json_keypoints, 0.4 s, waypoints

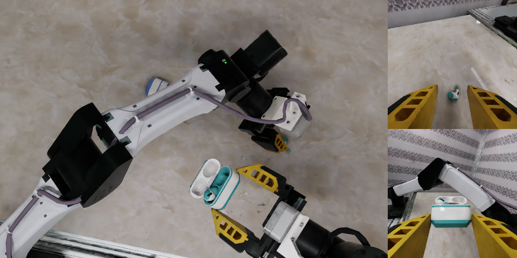R 195 -69 246, 36 93 3, 92 -36 18, 59. L 343 -180 56, -34 -77 -53, -92 39 1, 41. Camera 154 -24 769, 23 4 -97, 19 -98 0
{"right": {"points": [152.1, -181.1, 242.4, 159.0, -55.0, 239.3, 231.2, -83.3, 253.7]}, "left": {"points": [383.6, -87.1, 120.0, 314.8, -168.0, 56.1, 371.3, -192.2, 55.6]}}

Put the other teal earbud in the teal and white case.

{"right": {"points": [152.0, -181.1, 242.4, 177.2, -62.2, 242.9, 212.8, -76.1, 250.0]}, "left": {"points": [383.0, -85.4, 90.3, 312.0, -164.0, 25.7, 369.4, -189.4, 24.0]}}
